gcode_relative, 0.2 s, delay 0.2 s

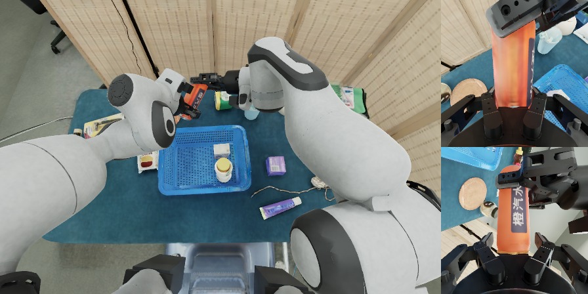R 688 129 281, 11 95 -30, -39 32 86, 76. L 623 159 224, 43 -24 -87, -48 -88 1, 52. Camera 244 1 858, 36 5 -93, 10 -99 -1

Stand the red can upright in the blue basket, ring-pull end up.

T1 G91 G1 X0.1 Y3.1 Z-1.5 A0.0 B0.0 C0.0 S76.4
T2 G91 G1 X0.0 Y0.0 Z0.0 A0.0 B0.0 C0.0 S52.1
